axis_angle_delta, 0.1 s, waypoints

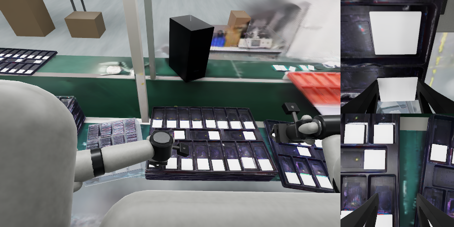R 469 -382 115, 53 0 -85, 0 -100 0, 47. L 389 97 36, 1 9 -100, -100 -1 -1, 47. Base. Camera 62 56 656, 69 -1 -73, 1 -100 2

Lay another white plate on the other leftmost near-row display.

right position: 0.1 0.1 0.1; rotation: 0.84 -0.44 0.32 0.6
left position: 0.0 -0.1 -0.6; rotation: -0.79 -0.30 0.54 0.4; gripper: 4.3
base: 0.0 0.0 0.0
